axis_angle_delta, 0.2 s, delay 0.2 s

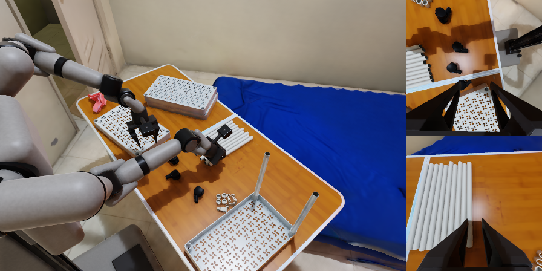R 574 -12 53, 66 3 -75, 5 -100 0, 27. L 335 138 138, -7 -35 -94, -99 17 1, 58. Camera 134 -507 860, 40 56 -73, 82 -58 0

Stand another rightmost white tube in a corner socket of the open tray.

right position: 3.1 0.9 -0.9; rotation: 0.56 -0.65 -0.52 1.0; gripper: 2.6
left position: 0.0 0.0 0.0; gripper: 5.8
